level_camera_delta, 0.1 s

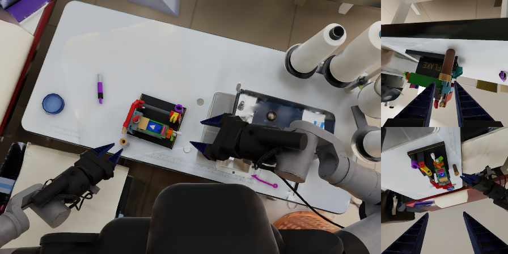R 22 875 144, -68 70 22, -45 -17 -87, 63. L -244 1082 127, 53 61 59, -83 22 52, 35. Camera 1159, 0 98 18, 100 0 0

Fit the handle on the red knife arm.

R500500500500500500501 L499506500500508513501
